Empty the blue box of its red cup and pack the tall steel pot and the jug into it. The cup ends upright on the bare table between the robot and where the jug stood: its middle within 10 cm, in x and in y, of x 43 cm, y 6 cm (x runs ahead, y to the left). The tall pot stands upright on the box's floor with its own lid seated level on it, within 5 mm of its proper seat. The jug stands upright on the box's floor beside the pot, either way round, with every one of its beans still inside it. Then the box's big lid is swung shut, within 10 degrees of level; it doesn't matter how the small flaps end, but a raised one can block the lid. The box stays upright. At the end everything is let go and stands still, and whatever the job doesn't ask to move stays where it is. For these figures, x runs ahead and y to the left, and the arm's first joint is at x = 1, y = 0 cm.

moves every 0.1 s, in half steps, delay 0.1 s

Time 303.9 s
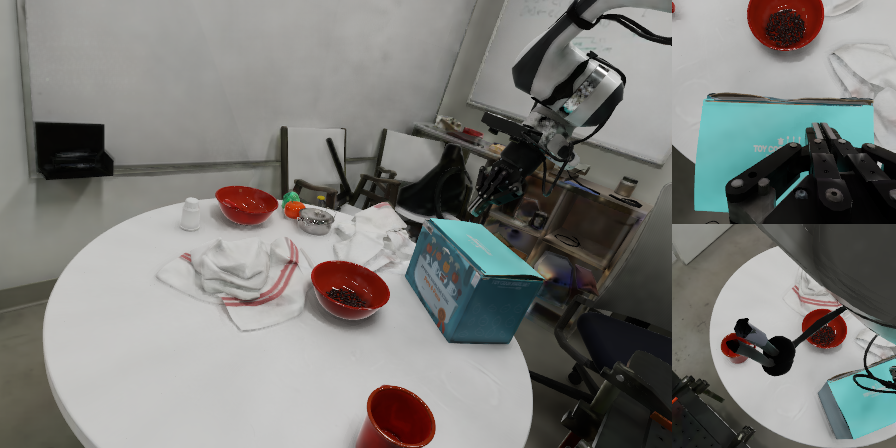C525 R587567442460591489473500596001e608438352

R466550489498506501500
R477548494500506502500
R486532498499506504500
R489516501499506504500
R493476504
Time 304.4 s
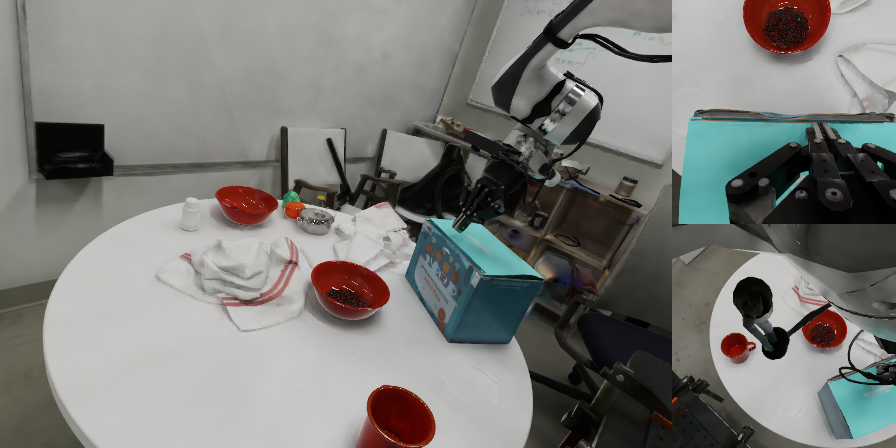C525 R583576440461591489474501597001e606441354

R494442507
R508402510501502504540
R525370508499502504540
R535360501497502503540
R540364496495504503540
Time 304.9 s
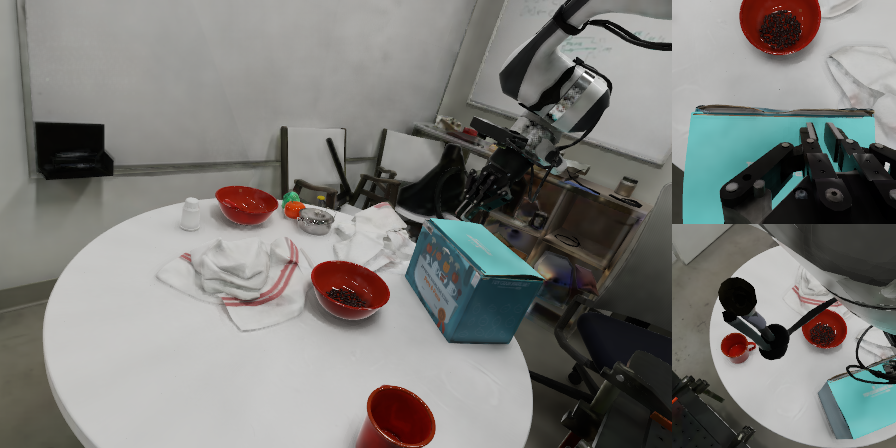C525 R585566444461592491474498597016e607438352

R526404488493504502540
R513444481493504502540
R502476478493502502540
R500492475491502502537
R500494477492502500529
